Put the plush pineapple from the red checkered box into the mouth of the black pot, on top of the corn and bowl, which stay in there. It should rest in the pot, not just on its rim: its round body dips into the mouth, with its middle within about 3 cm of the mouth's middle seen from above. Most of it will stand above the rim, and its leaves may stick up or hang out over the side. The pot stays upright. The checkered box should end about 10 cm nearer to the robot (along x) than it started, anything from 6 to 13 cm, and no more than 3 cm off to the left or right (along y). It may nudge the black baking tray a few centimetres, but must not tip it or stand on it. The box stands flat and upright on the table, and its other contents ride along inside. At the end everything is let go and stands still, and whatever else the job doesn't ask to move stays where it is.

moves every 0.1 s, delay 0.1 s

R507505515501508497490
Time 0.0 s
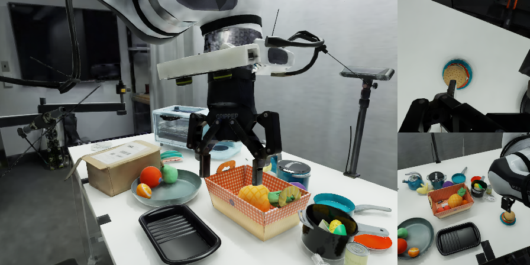C515 R509548343494596474421511560088e410449310

R514510531503515493490
R523516552505525489492
R529521566506530487500
R533523573506534486500
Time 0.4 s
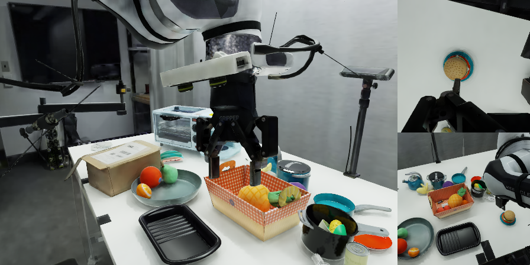C515 R512551351498597478432515572078e413449312

R536525576506536486500
R537525576507537486500
R537525576508537486500
R537524576508537486500
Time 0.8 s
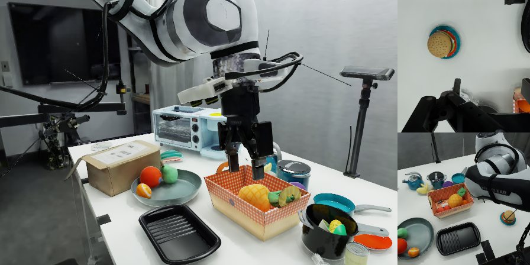C515 R521557372507598483463518591077e423449321

R538524575507537485500
R540523574506537485500
R541524574506537484500
R541525574506536484500
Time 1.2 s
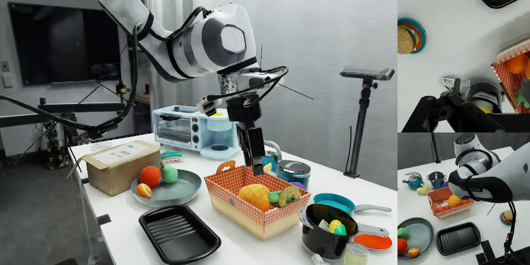C515 R530564393516598487501513599077e436452332

R542525574506536484500
R539523568505533485500
R537521562505530487500
R529515541503520491500
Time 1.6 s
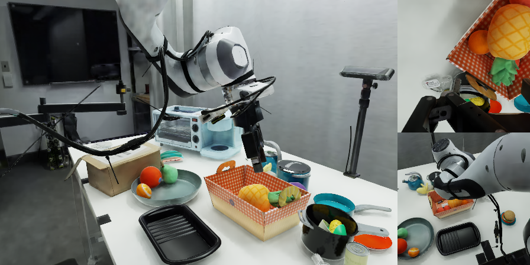C515 R539571414525596486537504593077e447458343

R521508522501512494500
R515502506499506496500
R511497499498504497500
R507496497498502498500
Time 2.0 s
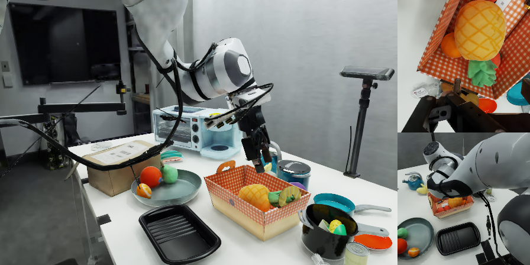C515 R544575422528595486548499588077e452464350

R505496497497502499500
R503498498
hold
R501502500
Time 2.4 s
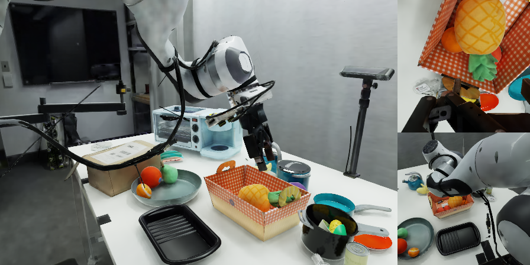C515 R545573421529594483549500587077e452464350

R500502500
hold
hold
hold
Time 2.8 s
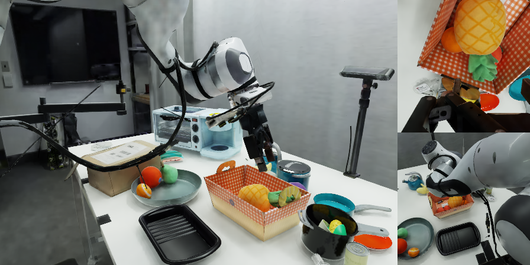C515 R545574421529594483550501587077e453465351

hold
R505517498
R510535495501499500500
R516552494
R520563494
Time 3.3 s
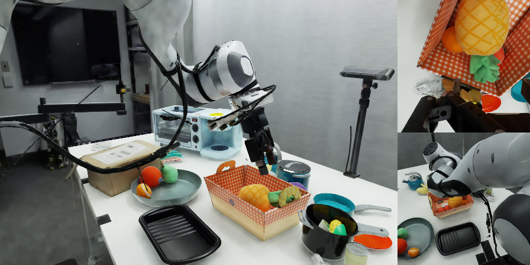C515 R547577420529594482550502587077e454466352

R519562494
R518555495
R513534499503499499500
R510516503503499499500
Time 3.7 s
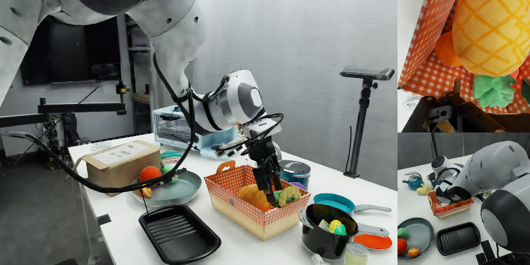C515 R551595417529594481549503587077e460473356

R506503505503499499500
R504498505503499499500
R503498504503499499500
R502499503
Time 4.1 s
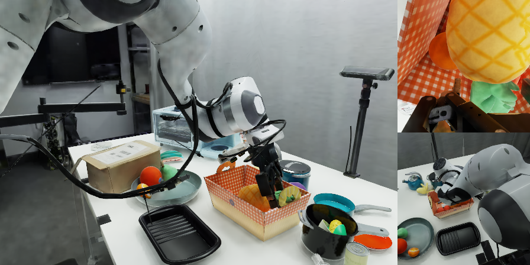C515 R553598417529594482549502587077e462475357

hold
hold
R499501499
R497502499
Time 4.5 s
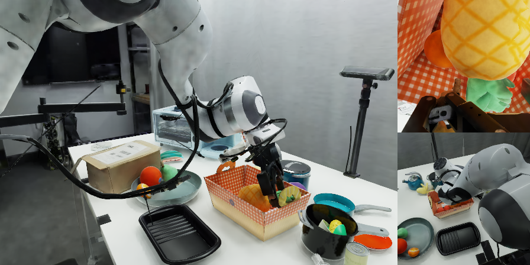C515 R554597418530594483549500587077e462475357

R496502499
R496501499
R497500499
hold
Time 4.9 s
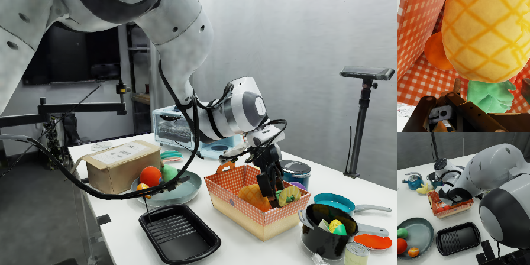C515 R553598418530594484548500588077e463475357

R499498499
R500498499
R500498499
R500498499
R500498500
R499498500
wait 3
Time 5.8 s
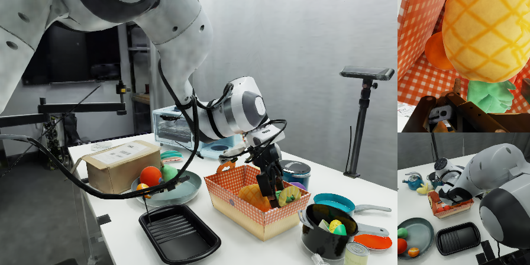C515 R553598418530594484548499588077e462475357

hold
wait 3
R500500500500500500460
R500500500500500500460
R500500500500500500460
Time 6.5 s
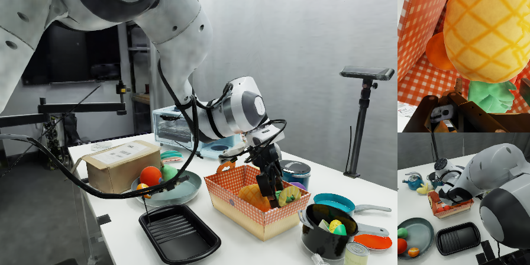C515 R553598418530594484548500588069e462474357

R500500500500500500460
R500500500500500500460
R500501499500500500460
R500501500500500500460
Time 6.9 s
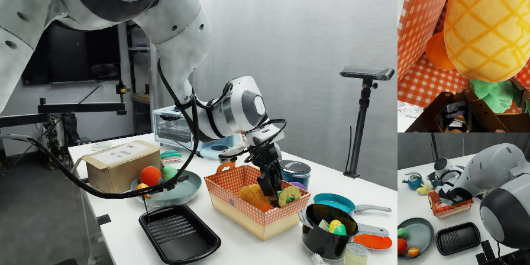C515 R553598418530594484548499588048e462474357

R500501500500500500460
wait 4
R501487500
R501474500
R500453500
R499436498
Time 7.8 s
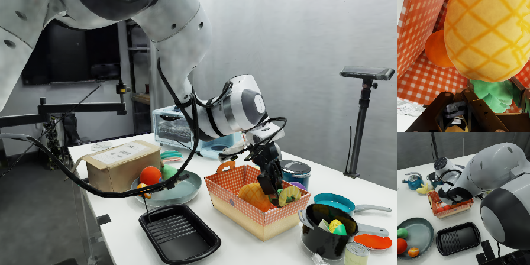C515 R553595418531594485548499588048e461473356

R498425497
R497421497
R507430488499499503490
R519440480499499504490
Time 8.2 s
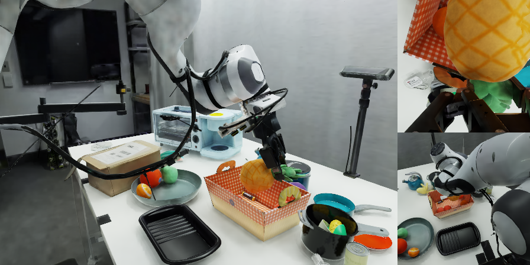C515 R555575417533593484549498587048e456466351

R525460476500499504490
R527477477500499504490
R518491486500499504490
R509498495500499504490
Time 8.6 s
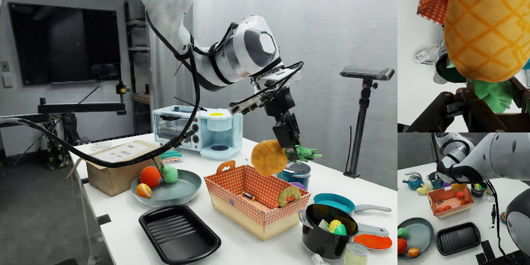C515 R561562410533593484549498587048e454463346

R502499503500499504490
R500499506500499504490
R500499506500499504490
R500499506500499504490
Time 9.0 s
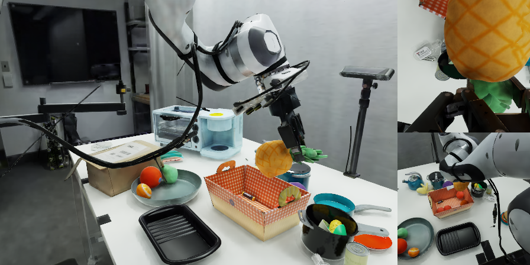C515 R562561408533593483550498587048e454463346

R501499506500499503490
R502501505
R502502504
R502503502
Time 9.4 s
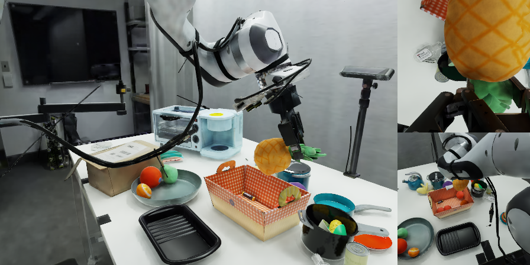C515 R562561409530594484549499587048e455463346

R502502500
hold
R500499498
R500498498
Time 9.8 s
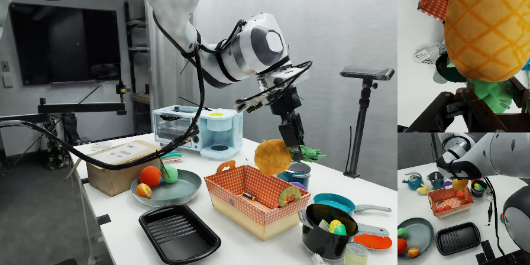C515 R563562410530594484549500587048e456464347

R500498498
R499498499
R499499499
R498499499
R498499499
R498499499
R499499499
R499499499
R499499499
R499499499
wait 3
R498500499
R498501499
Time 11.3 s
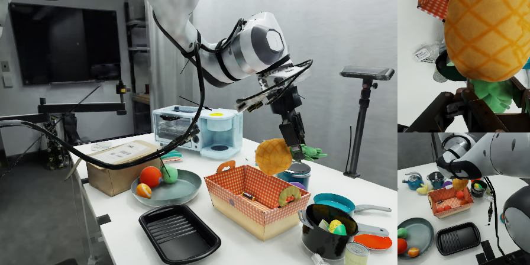C515 R563561409530594484549500587048e456464347

R498501499
R509502489501500503490
R521502480503500506490
R536503466504500510490
R550503458506500513490
R560505455506500514490
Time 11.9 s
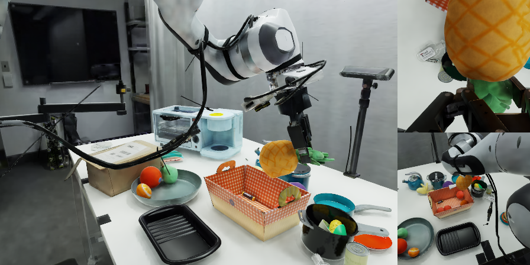C515 R566561402523596486549501587048e458465345

R565509457507500514490
R563518464507500514490
R560525470507499514490
R548539483505499510490
